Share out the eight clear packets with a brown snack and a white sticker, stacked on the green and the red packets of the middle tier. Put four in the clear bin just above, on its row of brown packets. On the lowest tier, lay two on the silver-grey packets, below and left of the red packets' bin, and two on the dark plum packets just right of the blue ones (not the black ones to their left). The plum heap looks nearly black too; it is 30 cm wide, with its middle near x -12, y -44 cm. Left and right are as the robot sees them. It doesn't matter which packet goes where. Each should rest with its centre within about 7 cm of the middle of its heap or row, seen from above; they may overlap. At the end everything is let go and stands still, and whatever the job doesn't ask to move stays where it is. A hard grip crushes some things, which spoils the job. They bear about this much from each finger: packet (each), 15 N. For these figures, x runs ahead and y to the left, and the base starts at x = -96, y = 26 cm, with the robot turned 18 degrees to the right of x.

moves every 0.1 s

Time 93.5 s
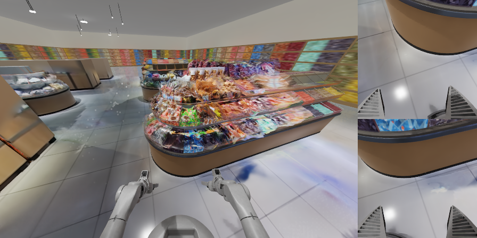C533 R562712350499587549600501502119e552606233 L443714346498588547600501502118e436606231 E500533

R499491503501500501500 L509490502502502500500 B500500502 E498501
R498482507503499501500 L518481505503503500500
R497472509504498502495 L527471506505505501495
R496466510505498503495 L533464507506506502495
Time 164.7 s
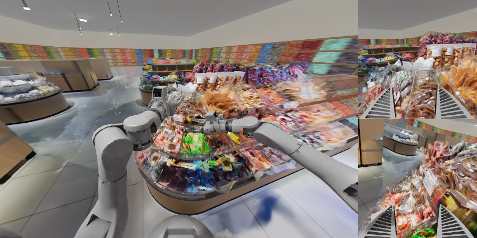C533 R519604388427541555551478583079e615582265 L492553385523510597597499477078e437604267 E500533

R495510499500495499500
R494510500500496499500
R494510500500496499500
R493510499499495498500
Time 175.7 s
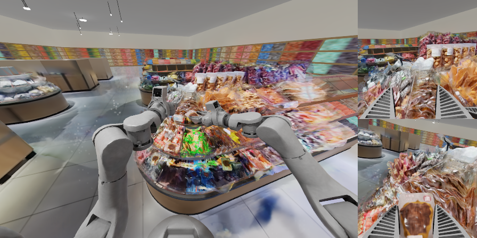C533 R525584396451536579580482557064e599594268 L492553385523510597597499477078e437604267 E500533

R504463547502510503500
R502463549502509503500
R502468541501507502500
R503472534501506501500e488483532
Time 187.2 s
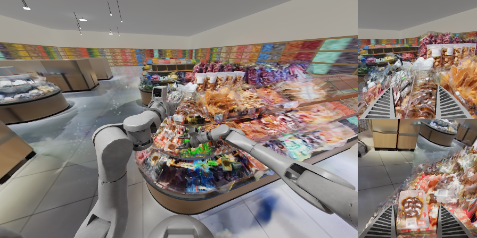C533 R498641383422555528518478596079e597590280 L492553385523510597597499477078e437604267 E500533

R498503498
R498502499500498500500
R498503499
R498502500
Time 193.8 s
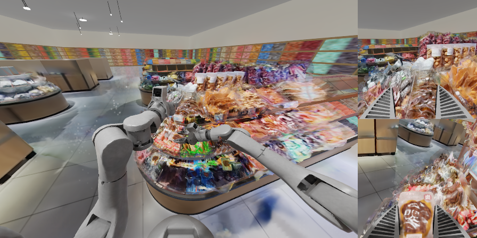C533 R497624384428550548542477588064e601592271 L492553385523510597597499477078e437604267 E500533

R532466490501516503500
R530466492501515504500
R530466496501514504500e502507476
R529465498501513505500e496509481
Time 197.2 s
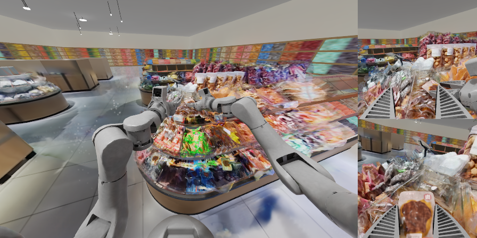C533 R524579428462534586587483546064e587586291 L492553385523510597597499477078e437604267 E500533

R496508511
R496508511
R496508511
R497504506
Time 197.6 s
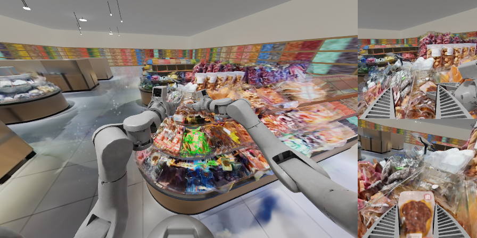C533 R523582433462534586588483545064e586586292 L492553385523510597597499477078e437604267 E500533

R497504505
R497507506
R496508506
R496508506
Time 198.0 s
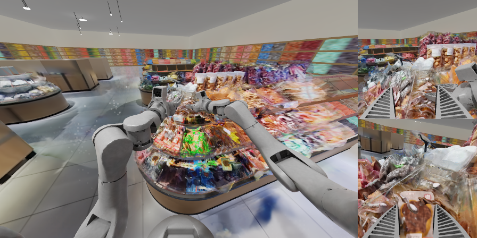C533 R522585435462534586588483545064e585586292 L492553385523510597597499477078e437604267 E500533

R497504502500500501515
R499501499500500501515
R500501499500500500509
hold
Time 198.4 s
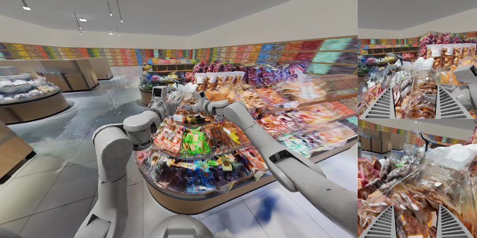C533 R521586435462534586587484546078e585587292 L492553385523510597597499477078e437604267 E500533

R506491488500500502500
R511484477500501504500
R516481463499501505500
R517479454498501507500
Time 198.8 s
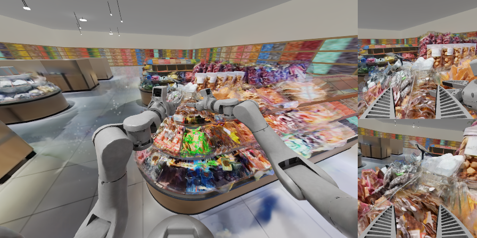C533 R526575425461530587589490544078e588589287 L492553385523510597597499477078e437604267 E500533

R519478451498501507500
R517480451498500506500
R514485459498500505500
R510488466498500504500
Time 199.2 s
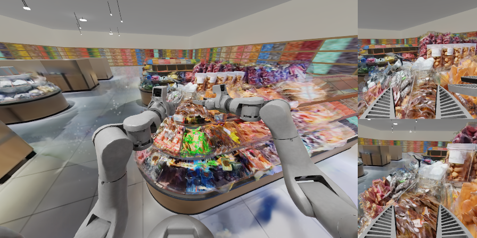C533 R534565408459527587590498543078e591592280 L492553385523510597597499477078e437604267 E500533

R504496480e507501492
R500503493e508499495
R501503499
R499503499
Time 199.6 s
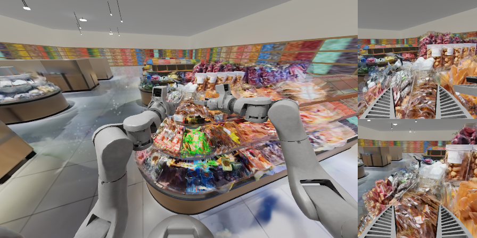C533 R535564405459527587590499543078e592593279 L492553385523510597597499477078e437604267 E500533

R499503499
R499502499
R499502499
R499501499
hold
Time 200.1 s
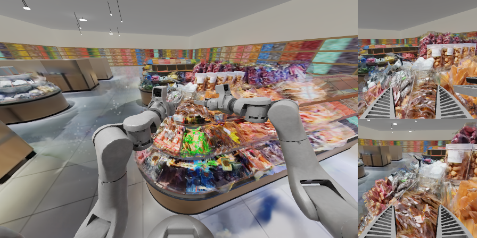C533 R535564405459528587590499543078e592593279 L492553385523510597597499477078e437604267 E500533

hold
hold
hold
hold
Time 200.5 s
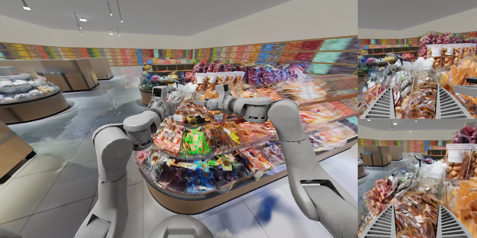C533 R535564405459528587590500543078e592593279 L492553385523510597597499477078e437604267 E500533

hold
hold
hold
hold
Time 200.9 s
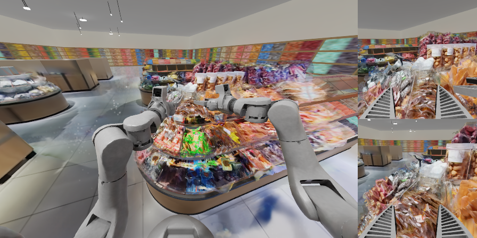C533 R535564405459528587590500543078e592593279 L492553385523510597597499477078e437604267 E500533

done
